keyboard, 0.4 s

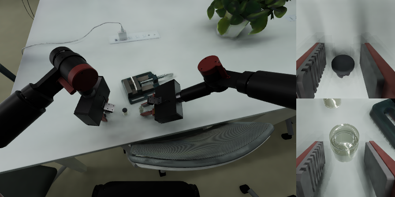R -2 517 254, -74 67 3, 4 0 100, 34. L -156 514 225, 7 100 -1, -12 0 -99, 29. Camera 533, 2 86 51, 100 -2 0

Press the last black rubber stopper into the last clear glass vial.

R> x21 L> a1 x23
